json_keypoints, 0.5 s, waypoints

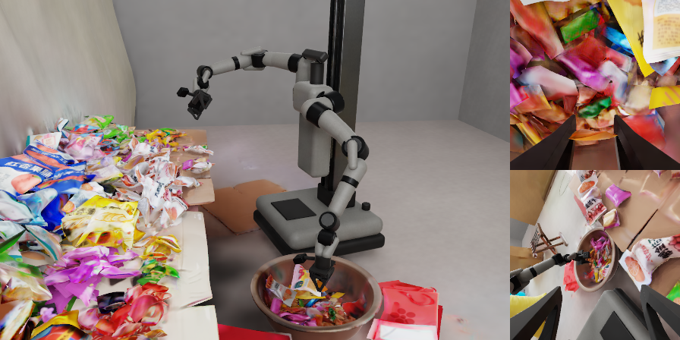R 469 -175 165, 17 89 -43, 47 -46 -76, 67. L 204 531 -353, 0 -1 -100, -76 -65 0, 32. Camera 901 1768 613, -31 -88 -34, -94 33 0
{"right": {"points": [449.1, -281.6, 217.2, 448.5, -155.4, 197.9, 489.4, -195.4, 132.1]}, "left": {"points": [203.6, 532.6, -233.3, 184.3, 514.6, -353.2, 223.7, 548.1, -353.4]}}

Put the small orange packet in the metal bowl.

{"right": {"points": [449.0, -281.6, 217.0, 448.2, -155.2, 198.2, 489.5, -195.6, 131.6]}, "left": {"points": [206.9, 537.4, -283.3, 190.3, 522.0, -403.4, 225.6, 552.0, -403.2]}}
